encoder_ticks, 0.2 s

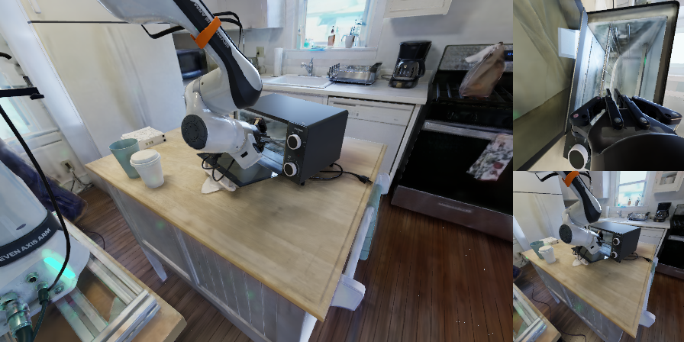R joints -13 19 -15 -133 140 136 -65, 596 -228 116, 90 3 -43, 43 2 90, 14. Camera 12 -556 420, 71 45 -54, 51 -86 -5
1902,2267,1881,532,3636,3594,1304,14

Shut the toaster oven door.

1867,2197,1858,438,3544,3553,1340,14
